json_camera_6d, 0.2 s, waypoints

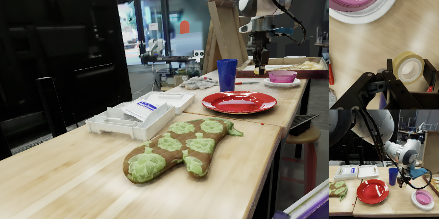R 414 -166 917, 9 95 29, -9 30 -95, 48. Camera 270, -9 -94 -32
{"arm": {"position": [0.414, -0.166, 0.917], "rotation": [0.992, -0.056, -0.112, -0.090, 0.302, -0.949], "gripper": 0.048}}

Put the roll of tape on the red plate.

{"arm": {"position": [0.399, -0.160, 0.881], "rotation": [0.992, -0.066, -0.108, -0.081, 0.326, -0.942], "gripper": 0.007}}
